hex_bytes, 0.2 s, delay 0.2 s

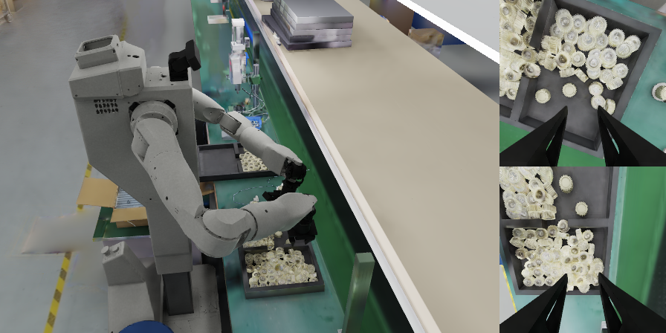R 182 1162 1203, -3 98 20, 99 0 12, 46. L 124 1214 1418, -28 94 -17, -44 3 90, 47. Camera 1299, 0 56 83, 100 0 0

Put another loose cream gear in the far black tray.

8027F98017F17FC8057908107F78AD82881F7E57AF
